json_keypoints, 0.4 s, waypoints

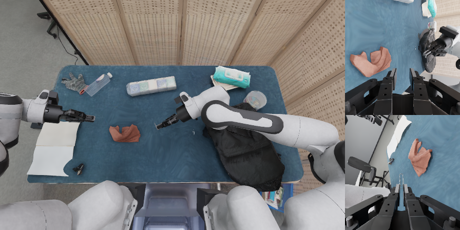R 351 74 141, -39 82 -42, 52 -18 -84, 6. L 343 388 195, 10 -85 -53, -1 -53 85, 24. Camera 134 2 851, 36 2 -93, 8 -100 0
{"right": {"points": [397.9, -24.2, 191.1, 343.7, 76.1, 151.6, 357.3, 71.5, 129.8]}, "left": {"points": [331.8, 489.0, 258.5, 343.0, 376.0, 214.0, 343.5, 399.0, 177.0]}}

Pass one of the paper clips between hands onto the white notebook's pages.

{"right": {"points": [352.9, 44.0, 188.4, 337.5, 163.3, 193.6, 338.7, 162.6, 173.7]}, "left": {"points": [349.8, 381.8, 197.1, 357.3, 260.6, 213.7, 357.5, 264.0, 164.3]}}
